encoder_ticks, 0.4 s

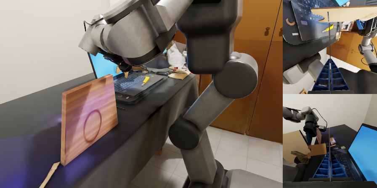R joints -38 -62 42 -94 41 -51 11, 372 -46 233, 5 95 -32, 98 -10 -16, 3. L joints -9 63 -18 -117 -67 -64 -111, 242 100 198, -6 -84 -54, 7 -54 84, 2. Camera -187 821 402, 46 -80 -38, -87 -50 0
1616,1344,2527,981,2519,1471,2175,3,1943,2761,1843,715,1289,1325,786,2

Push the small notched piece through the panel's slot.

1616,1344,2527,981,2519,1471,2175,0,1844,2718,1799,837,1326,1224,815,0
